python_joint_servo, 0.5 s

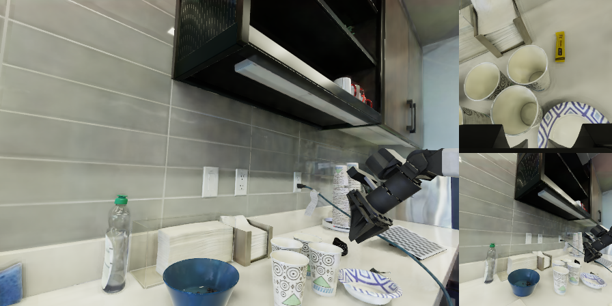R joints -11 101 101 -46 -12 11, 452 -44 151, 71 7 -70, -17 -95 -27, 25. Camera 166 585 311, 81 -58 7, -58 -81 6
arm.servo_j([-0.190, 1.765, 1.767, -0.795, -0.203, 0.184])
arm.gripper.move(0.025)

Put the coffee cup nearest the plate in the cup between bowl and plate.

arm.servo_j([-0.198, 1.774, 1.770, -0.760, -0.233, 0.221])
arm.gripper.move(0.024)
